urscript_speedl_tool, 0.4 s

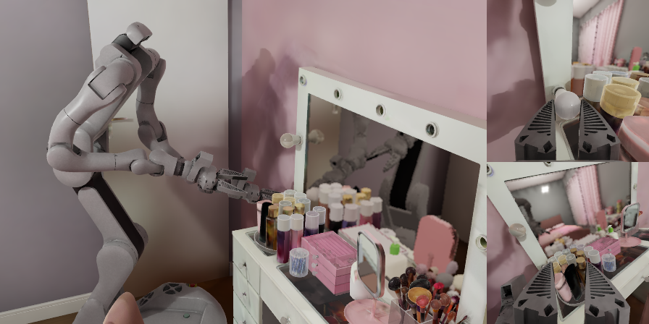R 1 744 1781, 95 31 8, -2 33 -94, 79. L 173 890 1969, 97 26 0, 0 0 -100, 64. Camera 1013, 0 34 94, 100 0 0

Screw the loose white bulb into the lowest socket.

speedl(in_tool([0.000, 0.000, 0.000, 0.00, 0.00, 0.00]), a=5) # right
rq_move(85) # right
speedl(in_tool([-0.001, 0.000, 0.000, 0.08, -0.16, 0.34]), a=5) # left
rq_move(130) # left
